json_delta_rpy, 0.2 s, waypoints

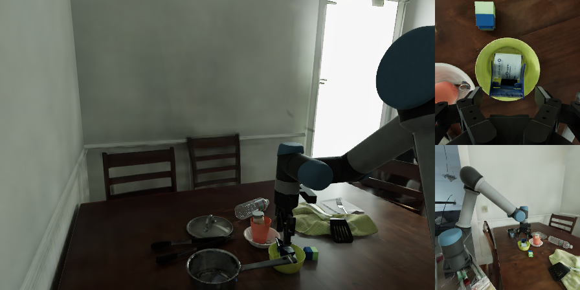R 522 -204 113, 0 1 -100, -66 75 1, 72. Camera 196 566 593, 60 -77 -22, -78 -62 2

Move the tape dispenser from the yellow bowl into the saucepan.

{"arm": {"position": {"x": -8.1, "y": -9.4, "z": 0.0}, "rotation": {"roll": -1.0, "pitch": 0.0, "yaw": -3.3}}}
